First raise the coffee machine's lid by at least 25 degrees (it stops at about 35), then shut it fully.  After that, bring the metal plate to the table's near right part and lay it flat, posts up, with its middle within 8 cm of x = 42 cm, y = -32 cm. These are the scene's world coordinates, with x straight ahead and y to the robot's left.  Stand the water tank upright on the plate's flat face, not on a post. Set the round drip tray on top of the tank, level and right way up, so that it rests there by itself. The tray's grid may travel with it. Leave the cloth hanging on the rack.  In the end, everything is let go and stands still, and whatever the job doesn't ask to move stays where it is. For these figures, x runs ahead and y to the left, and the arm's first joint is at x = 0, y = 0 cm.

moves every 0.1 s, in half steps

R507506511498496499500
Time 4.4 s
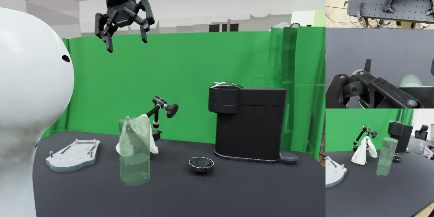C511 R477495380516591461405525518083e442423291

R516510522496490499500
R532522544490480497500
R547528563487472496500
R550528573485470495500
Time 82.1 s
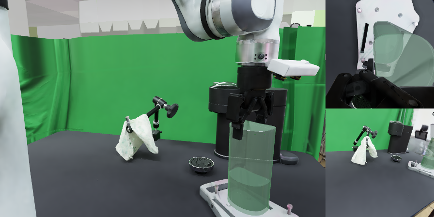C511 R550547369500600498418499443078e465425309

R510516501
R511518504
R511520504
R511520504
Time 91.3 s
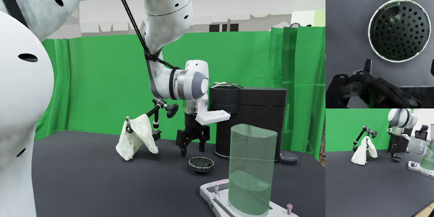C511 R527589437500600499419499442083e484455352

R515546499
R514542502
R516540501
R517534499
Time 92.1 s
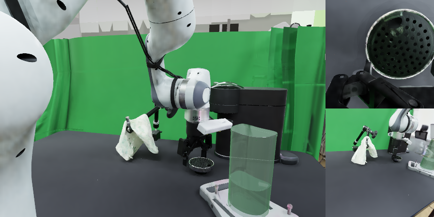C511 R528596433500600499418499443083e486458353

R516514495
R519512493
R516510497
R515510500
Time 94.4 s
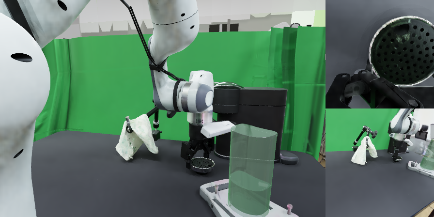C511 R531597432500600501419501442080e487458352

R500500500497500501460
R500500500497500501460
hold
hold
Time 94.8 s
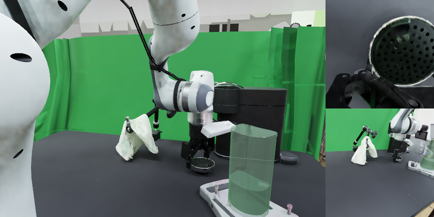C511 R531597433500600501419501442080e488459352

hold
hold
R499488497
R499476497
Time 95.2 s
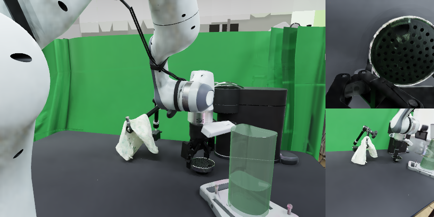C511 R531597433500600500419500442080e487459352

R499448497
R498422499
R497426497
R495442494
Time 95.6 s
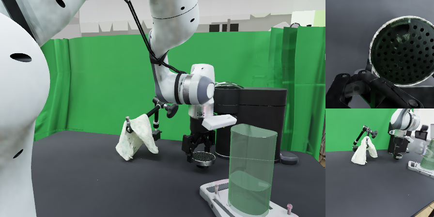C511 R532591434500600500419500441080e486456351

R493464489
R492482487
R490488486
R490488486
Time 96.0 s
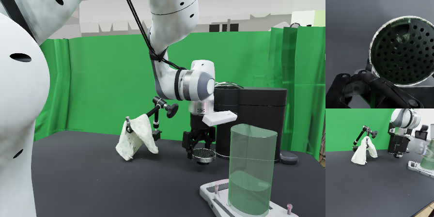C511 R532589434500600499419500441080e486455350

R491488489
R493488489
R494490494
R497494497
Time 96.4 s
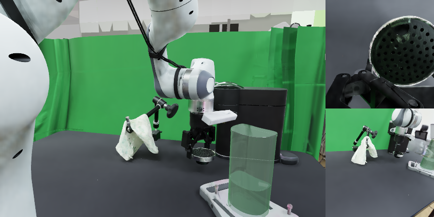C511 R531587432500600499419499442080e485453349

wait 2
R501504503
R501504503
R503504505
R503502505
R503502505
R503502505
R503502505
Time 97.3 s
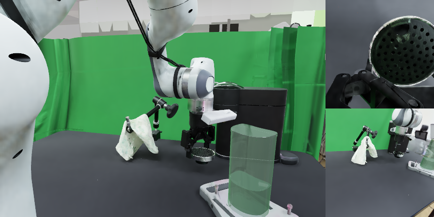C511 R531587432500600500419499442080e485453348

R503502505
R501504503
R501504503
R501504503
R501504503
R501504503
R502488501
R502470501
R504428493
R504388487
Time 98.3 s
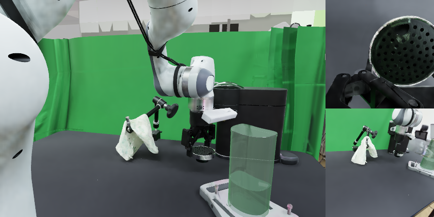C511 R531586433500600501419500442080e485452348

R506354466
R507336446
R506336420
R504346403
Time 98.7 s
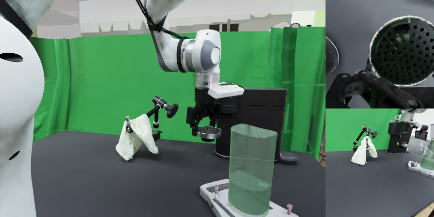C511 R535563429501600502419502442080e480442339

R505360384
R506372374
R507386364
R510396356
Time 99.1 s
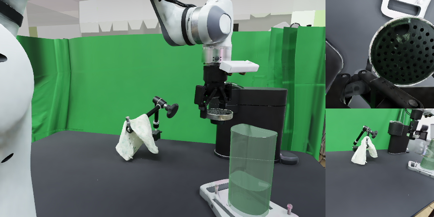C511 R540545415501600502419502442080e473433326

R508416362
R505432372
R502444381
R494462412
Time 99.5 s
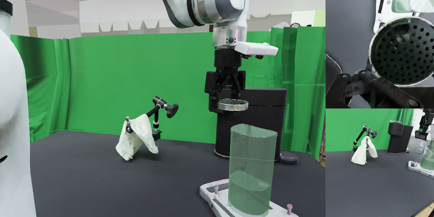C511 R544535399501600501419502442080e467427317

R496470413
R499474410
R505474397
R502478415
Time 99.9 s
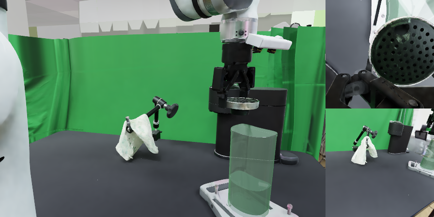C511 R547532388501600501419501441080e464425312

R499492418
R496506425
R495516429
R497518436
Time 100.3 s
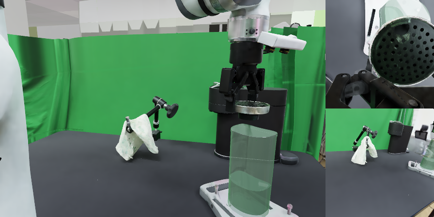C511 R548534378500600500419500441080e462425309

R500514446
R498508461
R496508473
R495508484
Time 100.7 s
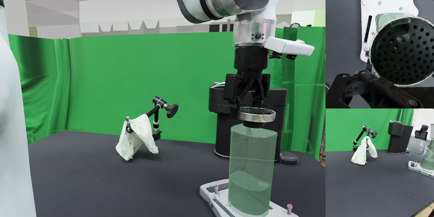C511 R549536374499600500419499441080e462424308

R493508489
R493510489
R495512490
R497514491
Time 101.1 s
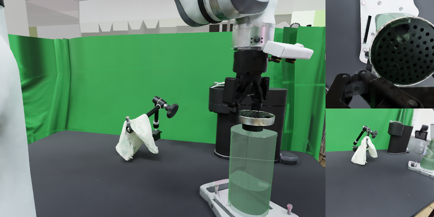C511 R548538373500600500419500441080e462424308

R496516492
R498512493
R498508493
R498508493
R498508493
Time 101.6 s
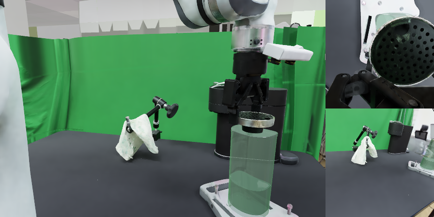C511 R548539373500600500419500442080e462424308

R498508493
R495508494
R494508494
R494508494
R494508494
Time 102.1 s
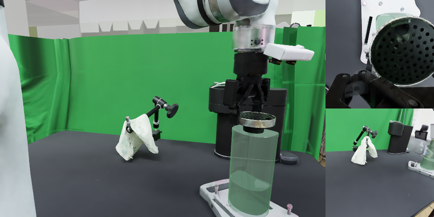C511 R549539373501600500419501442080e462424308

R487504502500500500514
R482500509
R475480519
R469458530
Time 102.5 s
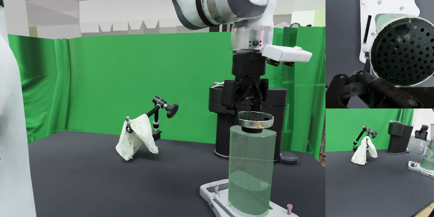C511 R548540373500600500419500441083e462424308

R471418533
R474384529
R479352519
R484336510497506501500
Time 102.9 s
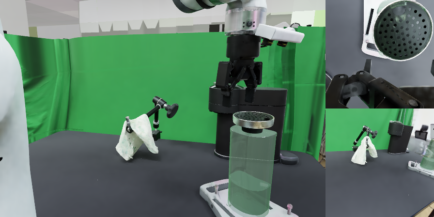C511 R545527378501600502420502440083e457424305

R488374505497506503500
R491418503497506503500
R491460503497506503500
R491484503496506505500
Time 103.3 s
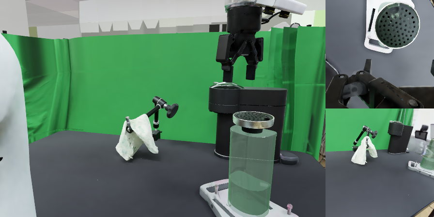C511 R545515378502600502420503440083e453423302

R491488501496506505500
R493488502494506505500
R496488505497504503500
R500488506
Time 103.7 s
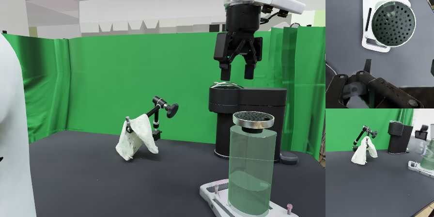C511 R544514378500600501419501441083e454423303

R503494505
hold
hold
hold
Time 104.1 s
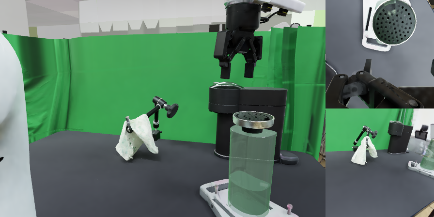C511 R544514379499600501419500442083e454423303

hold
hold
hold
hold
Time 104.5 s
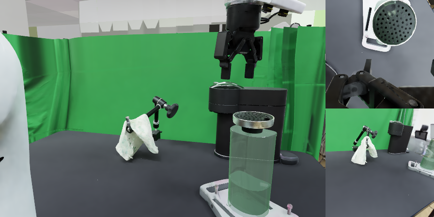C511 R544514379499600501419500442083e454423303

hold
hold
hold
hold
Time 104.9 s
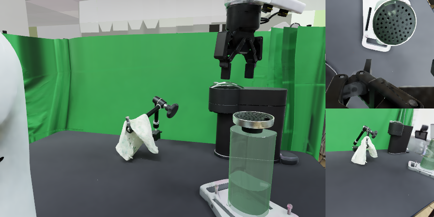C511 R544514379499600501419500442083e454423303

hold
hold
hold
hold
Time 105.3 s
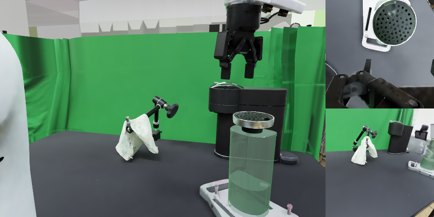C511 R544514379499600501419500442083e454423303

done
